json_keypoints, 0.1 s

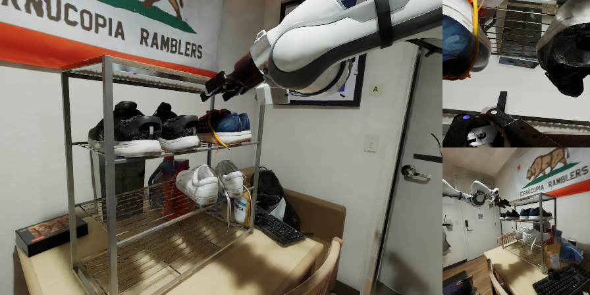R 608 24 572, 87 -3 -49, -1 100 -8, 87. Camera 191 497 541, 62 -77 -16, -77 -63 6
{"arm": {"points": [504.2, 27.6, 631.0, 609.1, -28.9, 575.8, 607.8, 77.6, 567.6]}}

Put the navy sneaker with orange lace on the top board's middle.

{"arm": {"points": [479.1, -18.0, 617.6, 587.6, -71.3, 566.2, 584.9, 35.3, 560.8]}}
